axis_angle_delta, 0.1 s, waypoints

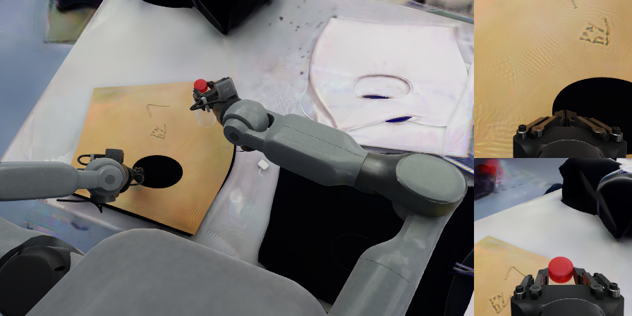R 547 222 223, 49 62 -61, 79 -62 0, 39. L 290 369 18, 34 17 -93, 32 -95 -6, 5. Camera 111 -46 1021, 31 11 -94, 34 -94 0

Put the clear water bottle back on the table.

right position: 0.7 -0.5 1.8; rotation: 0.45 0.18 0.88 0.9; gripper: 0.1
left position: 0.0 0.0 0.0; rotation: 0.51 -0.06 -0.86 0.2; gripper: 0.4
